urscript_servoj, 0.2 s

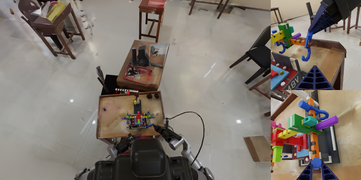R joints 9 -42 11 -134 -43 46 -42, 350 -141 149, 67 47 -57, -5 -74 -67, 14. L joints 4 42 -45 -110 160 15 -121, 271 -20 138, 50 -86 -9, -86 -50 -10, 0. Camera 51 19 1338, 50 -1 -87, -4 -100 -2
servoj([0.1619, -0.7396, 0.1994, -2.3388, -0.7507, 0.7955, -0.7354]) # right
rq_move(220) # right
servoj([0.0618, 0.7296, -0.7799, -1.9273, 2.7865, 0.2672, -2.1081]) # left
rq_move(255) # left

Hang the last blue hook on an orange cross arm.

servoj([0.0714, -0.6779, 0.2600, -2.4399, -0.5213, 1.0458, -0.6556]) # right
rq_move(255) # right
